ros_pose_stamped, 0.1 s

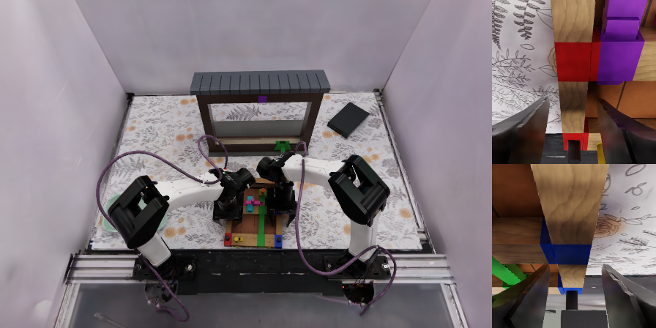R 147 -71 24, -25 3 -97, -6 -100 -1, 47. L 149 103 23, 7 0 -100, -5 -100 0, 45. Camera -179 23 949, 51 2 -86, 0 -100 -2
right_pose: {position: {x: 0.1471, y: -0.0705, z: 0.0240}, orientation: {x: -0.991, y: 0.030, z: 0.127, w: 0.010}}
right_gripper: {position: 0.0470}
left_pose: {position: {x: 0.1488, y: 0.1029, z: 0.0234}, orientation: {x: -0.999, y: 0.027, z: -0.037, w: 0.001}}
left_gripper: {position: 0.0446}

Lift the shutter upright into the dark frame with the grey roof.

right_pose: {position: {x: 0.1462, y: -0.0704, z: 0.0207}, orientation: {x: -0.991, y: 0.029, z: 0.132, w: 0.005}}
right_gripper: {position: 0.0473}
left_pose: {position: {x: 0.1486, y: 0.1027, z: 0.0236}, orientation: {x: -0.999, y: 0.027, z: -0.037, w: 0.000}}
left_gripper: {position: 0.0449}
